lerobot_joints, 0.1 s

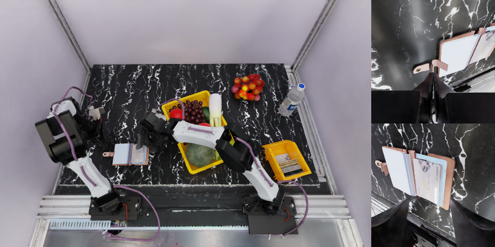R joints 61 130 101 -27 -2 65, 235 202 58, 24 52 -82, 2 -85 -53, 59. L joints 27 110 73 -65 23 28, 256 387 48, 1 -43 -90, 3 -90 43, 0. Camera -172 14 963, 50 1 -86, 0 -100 -1
{"right_j1.pos": 61.2, "right_j2.pos": 129.6, "right_j3.pos": 101.2, "right_j4.pos": -27.3, "right_j5.pos": -2.4, "right_j6.pos": 64.8, "right_grip.pos": 67, "left_j1.pos": 27.3, "left_j2.pos": 110.1, "left_j3.pos": 73.3, "left_j4.pos": -65.2, "left_j5.pos": 22.5, "left_j6.pos": 28.5, "left_grip.pos": 0}

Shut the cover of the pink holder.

{"right_j1.pos": 61.3, "right_j2.pos": 129.9, "right_j3.pos": 101.2, "right_j4.pos": -27.3, "right_j5.pos": -2.7, "right_j6.pos": 64.8, "right_grip.pos": 68, "left_j1.pos": 27.5, "left_j2.pos": 109.2, "left_j3.pos": 73.2, "left_j4.pos": -65.5, "left_j5.pos": 22.6, "left_j6.pos": 28.4, "left_grip.pos": 0}
